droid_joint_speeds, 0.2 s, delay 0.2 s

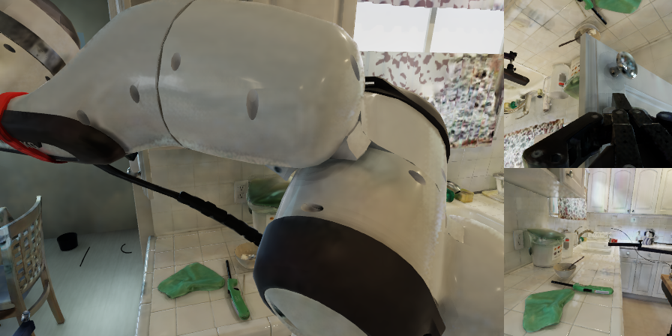R joints -23 -29 69 -92 -18 85 82, 345 362 571, 53 -45 -71, 64 77 -1, 1. Camera -268 257 730, 92 -22 -31, -24 -97 0

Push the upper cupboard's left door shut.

[0.51, -0.25, -0.69, -0.56, 0.03, 0.40, -0.34, 1.00]
